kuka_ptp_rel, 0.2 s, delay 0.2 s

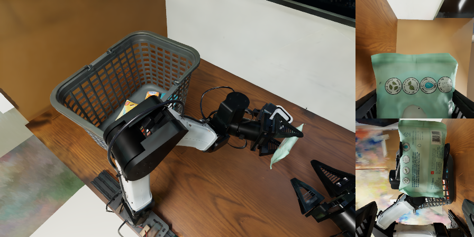R joints 9 76 28 48 -60 92, 296 -53 248, 36 93 -1, -3 -1 -100, 98. L joints -16 96 45 48 54 -89, 372 9 235, 36 -93 -5, 5 -3 100, 69. Camera -38 61 727, 46 37 -80, 63 -78 0

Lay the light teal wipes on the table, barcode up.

R: PTP_REL {A1 0.05, A2 -0.10, A3 0.01, A4 -0.16, A5 -0.02, A6 0.03}
L: PTP_REL {A1 -0.04, A2 0.14, A3 0.04, A4 0.26, A5 -0.08, A6 -0.06}
L: GRIP(58.8)
